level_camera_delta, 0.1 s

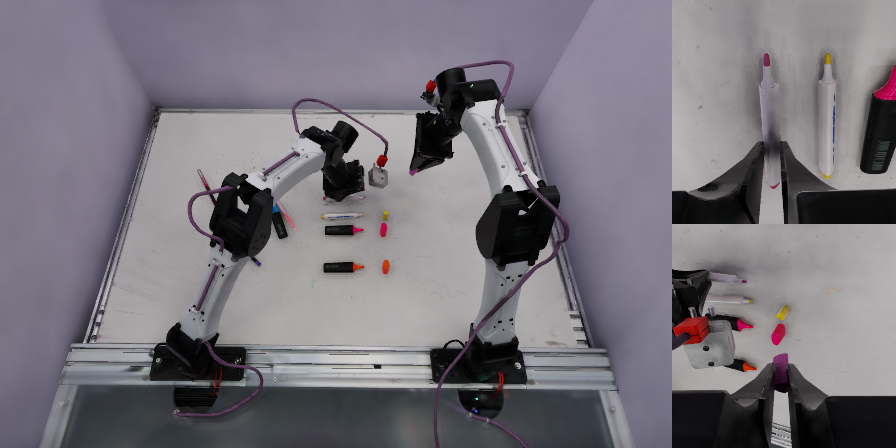R 184 766 570, -30 92 25, 95 31 0, 11. L 11 915 581, 37 93 7, -1 7 -100, 12. Camera 954, 0 88 48, 100 0 0

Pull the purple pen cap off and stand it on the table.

R519507497496501473489 L499513499499501502488
